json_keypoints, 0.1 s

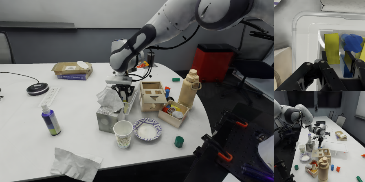R 687 83 79, -14 6 -99, 82 56 -9, 38. Camera 172 513 609, 57 -59 -57, -71 -71 3
{"arm": {"points": [704.6, 76.2, 197.9, 663.6, 66.9, 81.8, 711.2, 99.4, 76.8]}}

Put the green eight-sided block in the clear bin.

{"arm": {"points": [699.2, 95.8, 251.1, 656.6, 74.4, 133.9, 722.8, 119.0, 129.1]}}
